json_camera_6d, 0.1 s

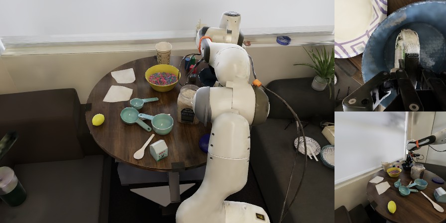R 259 -153 1340, 0 70 71, -87 -35 35, 20. Camera 897, 0 -70 -71
{"arm": {"position": [0.259, -0.153, 1.340], "rotation": [-0.494, 0.619, -0.611, -0.869, -0.352, 0.347], "gripper": 0.020}}

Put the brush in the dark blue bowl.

{"arm": {"position": [0.257, -0.152, 1.337], "rotation": [-0.493, 0.618, -0.612, -0.870, -0.350, 0.348], "gripper": 0.000}}
